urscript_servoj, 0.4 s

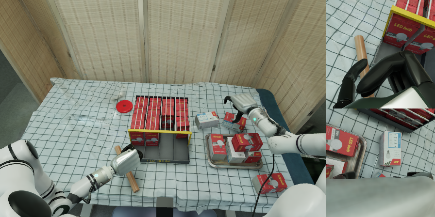R joints 45 -73 10 -70 -67 42 -7, 538 -308 154, 15 38 -91, 94 25 25, 94, tips -16 72 137, -24 155 139, -30 84 91, -39 83 66, -55 82 58. L joints -42 -96 21 -82 87 83 88, 348 147 92, 67 9 -73, 29 -95 15, 50, tips 1 87 128, 18 130 148, 20 81 84, 34 84 73, 49 86 63. Camera -44 12 827, 66 -1 -75, 1 -100 2
servoj([0.7829, -1.2803, 0.1733, -1.2139, -1.1712, 0.7369, -0.1183]) # right
rq_move(5) # right
set_thumb([-0.016, 0.072, 0.137]) # right
set_index([-0.024, 0.155, 0.139]) # right
set_middle([-0.030, 0.084, 0.091]) # right
set_ring([-0.039, 0.083, 0.066]) # right
set_little([-0.055, 0.082, 0.058]) # right
servoj([-0.7360, -1.6799, 0.3689, -1.4361, 1.5190, 1.4445, 1.5440]) # left
rq_move(121) # left
set_thumb([0.001, 0.087, 0.128]) # left
set_index([0.018, 0.130, 0.148]) # left
set_middle([0.020, 0.081, 0.084]) # left
set_ring([0.034, 0.084, 0.073]) # left
set_little([0.049, 0.086, 0.063]) # left

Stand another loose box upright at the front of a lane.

servoj([0.9301, -1.4275, 0.1660, -0.9458, -1.1281, 0.5398, -0.0821]) # right
rq_move(14) # right
servoj([-0.6796, -1.5836, 0.3923, -1.5338, 1.5310, 1.5013, 1.4495]) # left
rq_move(73) # left
set_thumb([0.001, 0.085, 0.131]) # left
set_index([0.017, 0.134, 0.149]) # left
